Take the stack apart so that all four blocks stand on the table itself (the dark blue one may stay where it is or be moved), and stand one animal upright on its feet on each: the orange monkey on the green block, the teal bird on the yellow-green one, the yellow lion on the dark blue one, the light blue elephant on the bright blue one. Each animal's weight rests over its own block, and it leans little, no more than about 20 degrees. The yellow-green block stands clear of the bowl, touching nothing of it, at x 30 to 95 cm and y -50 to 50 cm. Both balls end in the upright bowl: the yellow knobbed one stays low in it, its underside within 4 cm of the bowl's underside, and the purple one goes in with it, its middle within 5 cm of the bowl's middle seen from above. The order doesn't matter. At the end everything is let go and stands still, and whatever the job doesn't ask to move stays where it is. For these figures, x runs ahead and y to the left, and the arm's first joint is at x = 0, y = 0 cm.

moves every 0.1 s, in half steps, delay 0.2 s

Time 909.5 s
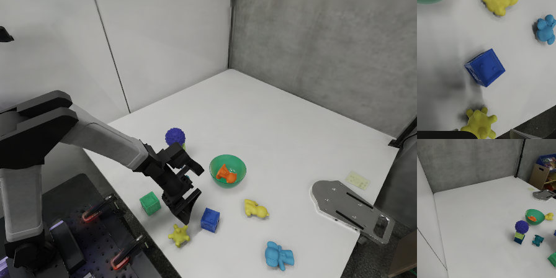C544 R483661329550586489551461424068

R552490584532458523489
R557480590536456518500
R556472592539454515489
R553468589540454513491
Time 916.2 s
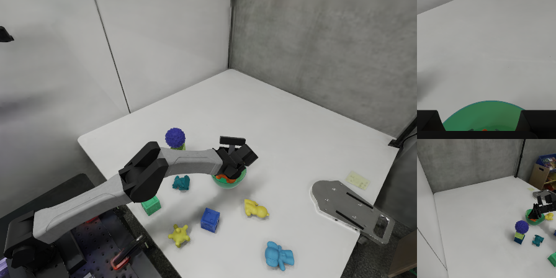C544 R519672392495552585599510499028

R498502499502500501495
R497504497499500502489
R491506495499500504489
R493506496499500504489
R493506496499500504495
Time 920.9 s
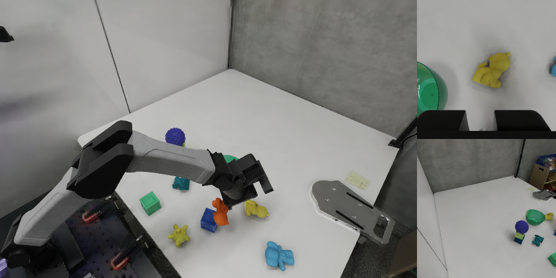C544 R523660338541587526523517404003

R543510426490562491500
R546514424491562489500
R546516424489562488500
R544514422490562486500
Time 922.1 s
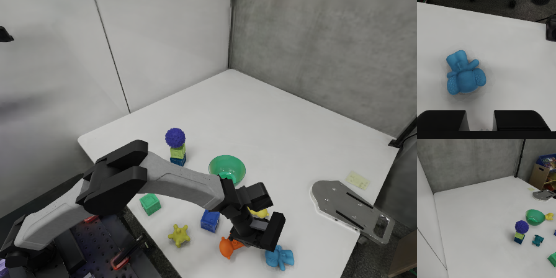C544 R533669307547583470443502418003

R541484444492538474500
R536492461492528479500
R534500473495520482500
R532506479497516482500
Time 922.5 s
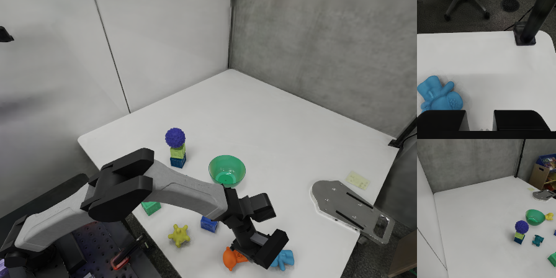C544 R535671298544577455427503432003

R529504482499512485500
R526500485498510487500
R525500487497506489500
R526502490499504489500
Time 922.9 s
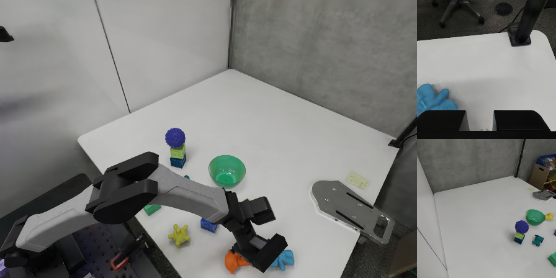C544 R536675296544575451422504437003

R526504492499504489500
R525504493499504489505
R523502495501502492500
R520500496501502492500
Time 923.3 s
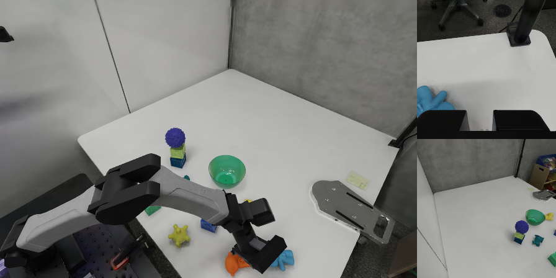C544 R536676295544574449422504438002

R520500496502502492500
R520500498502502492500
R520500498502502492500
R520500498502502492500
R515500499502502494500
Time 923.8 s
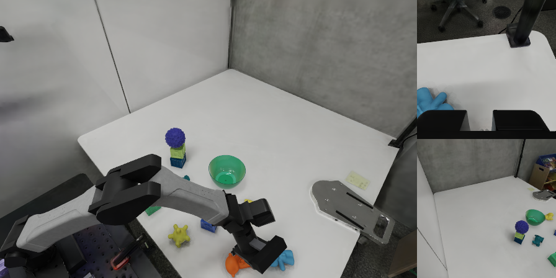C544 R537676295545573449422505438002

R511498499
R506498500
R504496499
R504496499
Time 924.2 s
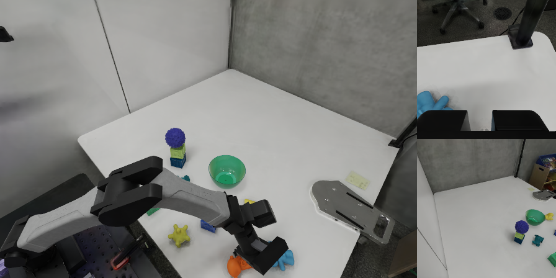C544 R538677295546573449421507439001

hold
R502496501
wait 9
R500498500500498500531
R502498501500498500531
R500498500500498500520
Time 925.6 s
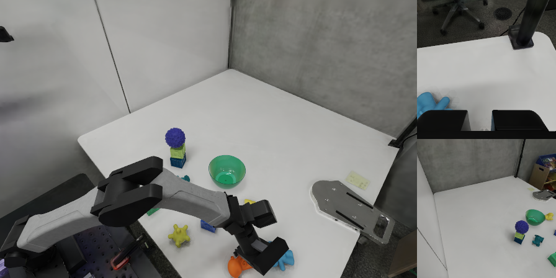C544 R539677295546572449421507439007

hold
hold
hold
hold
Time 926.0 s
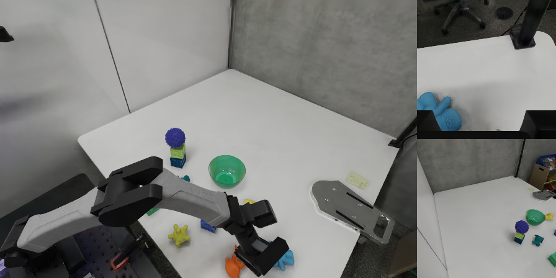C544 R539677295547573450421508439033

hold
hold
hold
hold
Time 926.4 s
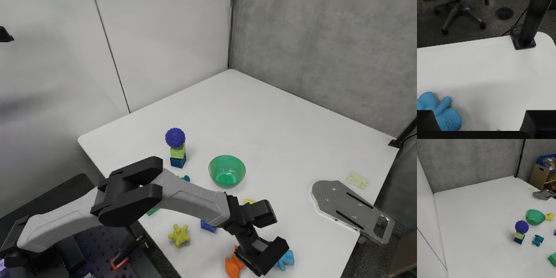C544 R539677295547572450422508438033

hold
hold
hold
hold
hold
hold
R502496501
R502496501
R502496501
hold
R502496501
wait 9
R505452504501500496500
R508408507501500492500
R508382509501500490500
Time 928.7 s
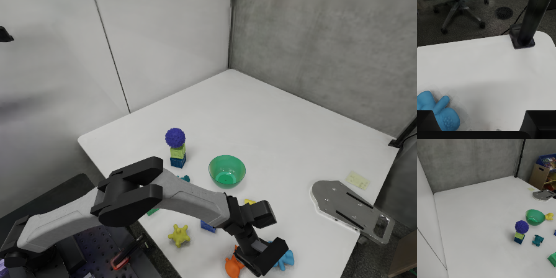C544 R539677295546573450422507438033

R510378514502500488500
R489416522502492501500
R468458527502484513500
R452492533503472524506
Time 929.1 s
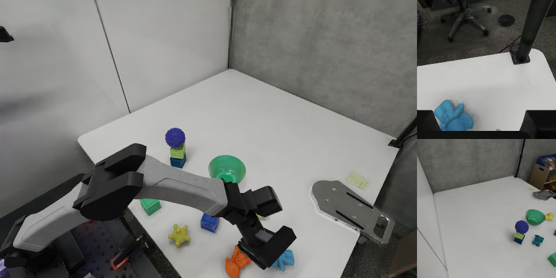C544 R540657295550570450422512438033

R440510542502464532505
R436518549503456535508
R437520553505450535500
R434516554508448534508
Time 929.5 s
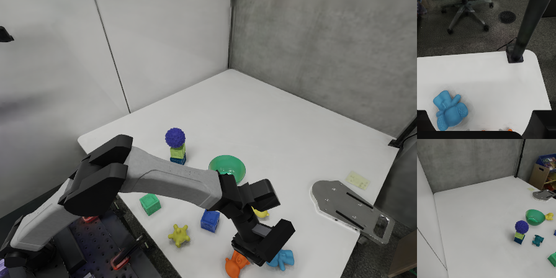C544 R534655296547575454427504432039

R433514552508446534505
R431512549508446532508
R431512549509444530500
R428512548509444530508
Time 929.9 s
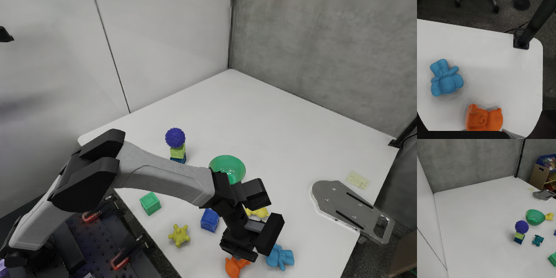C544 R523657301542584467445495416048

R426510547509442530500
R426510547512442529507
R426508545512442527500
R424506545515442526508
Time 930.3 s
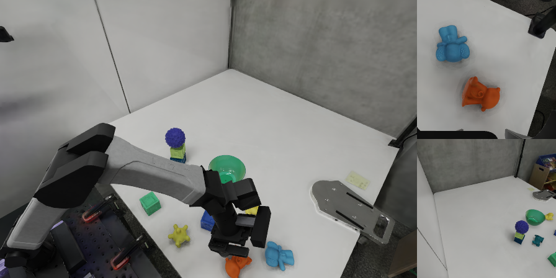C544 R514657304537590478465492407056

R423506542515442526506
R423504544515442524508
R423504542516442522505
R423502544518442521507
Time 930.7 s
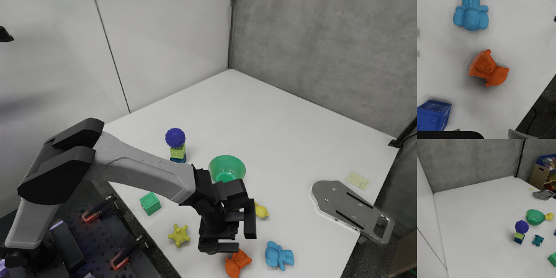C544 R504658307530595491489494401066

R421502542521442519500
R421502542522442518500
R419500541522442518500
R443502534517456514500
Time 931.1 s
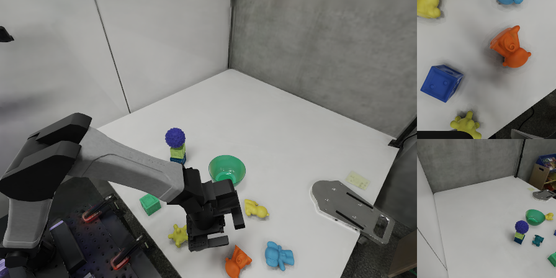C544 R491657311520598506517503402073

R450508532517460512500
R453514529517464512500
R450516526515466511500
R462520526512474508500
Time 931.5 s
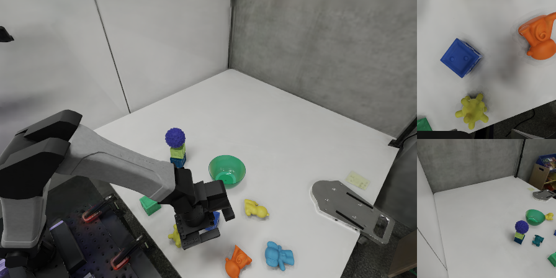C544 R484658313512598516535511407073

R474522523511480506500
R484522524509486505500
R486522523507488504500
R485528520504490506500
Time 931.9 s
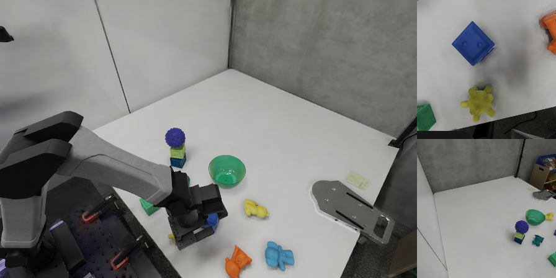C544 R480659314508598521542515410073

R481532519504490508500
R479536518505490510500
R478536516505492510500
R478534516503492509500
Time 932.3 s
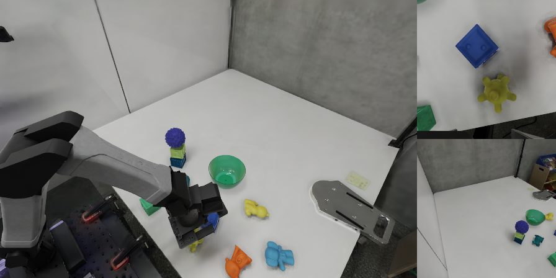C544 R480660315510597522544516412073

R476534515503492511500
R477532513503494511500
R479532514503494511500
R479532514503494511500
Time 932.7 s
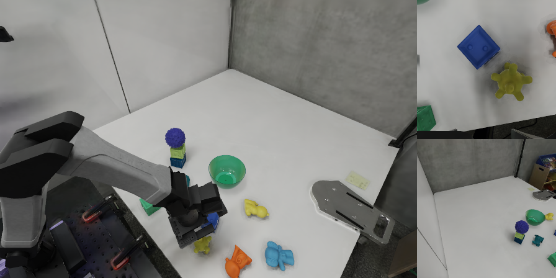C544 R480660316510597523545516412073

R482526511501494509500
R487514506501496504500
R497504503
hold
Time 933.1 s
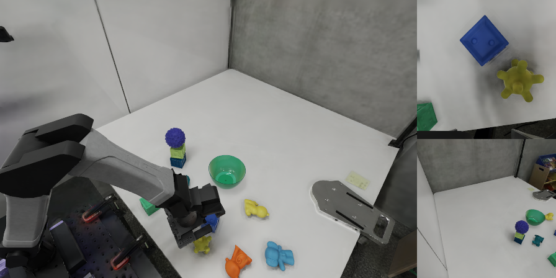C544 R478664317505597524546519413073

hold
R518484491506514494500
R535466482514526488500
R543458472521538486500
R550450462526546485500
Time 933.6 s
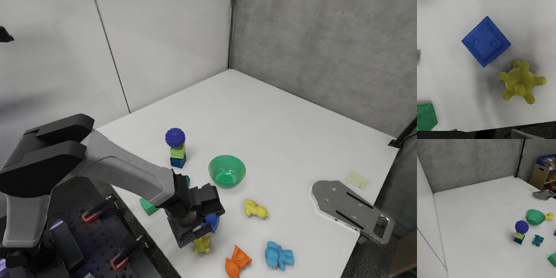C544 R479664318506597525546520413073

R552446458530550485500
R550446462532550485500
R541458465533546490500
R533470469532542493500
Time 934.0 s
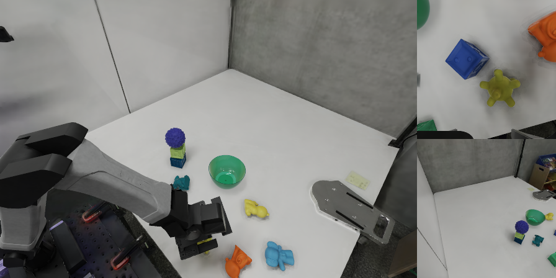C544 R486662312519592534529528408073

R521474480525532495500
R513486492517522499500
R508496501511514499500
R510502501508512501500
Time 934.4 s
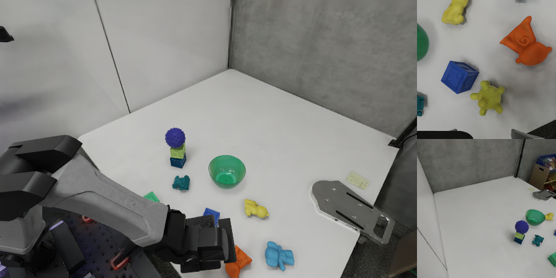C544 R490660307529586541513539409073

R504508499505510504500
R503516497504510506500
R505516497505510504500
R507516498505508504500
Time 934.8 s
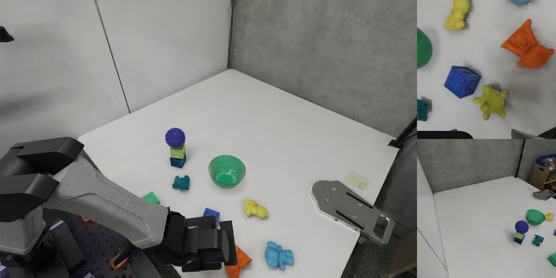C544 R492661308531585543511542410073

R503510497503508503500
R502504494503508503500
R504498493502508501500
R502498492502506501500
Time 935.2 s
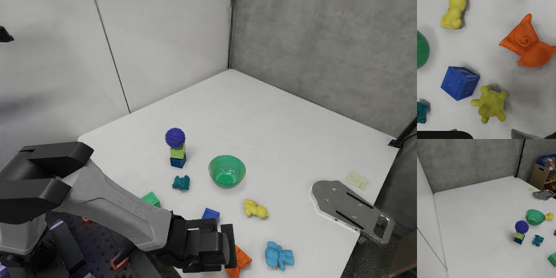C544 R492664309530584544509544411073

R502498494501506503500
R500498494501506503500
R501498492
R501498492
